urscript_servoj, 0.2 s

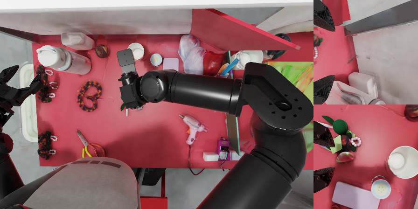R joints -78 -44 110 -117 -142 22 -65, 281 -112 92, 0 0 -100, 25 -97 0, 44. L joints 30 7 24 -131 -2 41 -38, 375 334 125, 78 -22 -58, -27 -96 0, 92. Camera 296 -203 848, -10 4 -99, -1 -100 -4
servoj([-1.3581, -0.7629, 1.9246, -2.0420, -2.4845, 0.3783, -1.1315]) # right
rq_move(133) # right
servoj([0.5173, 0.1209, 0.4259, -2.2805, -0.0345, 0.7205, -0.6550]) # left
rq_move(0) # left

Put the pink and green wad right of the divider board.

servoj([-1.3821, -0.7337, 1.9363, -1.9949, -2.4531, 0.4859, -1.0846]) # right
rq_move(112) # right
